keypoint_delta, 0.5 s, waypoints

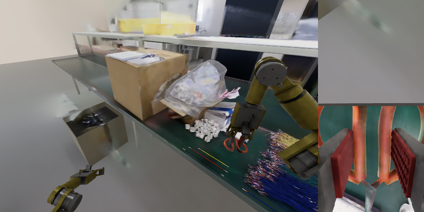R 345 463 417, 0 100 0, -97 0 24, 29. L -427 807 515, -1 67 74, 100 -1 3, 83. Base. Camera 533, -1 53 85, 100 1 0

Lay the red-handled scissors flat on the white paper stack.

R563497584482502512497497512 L500500500
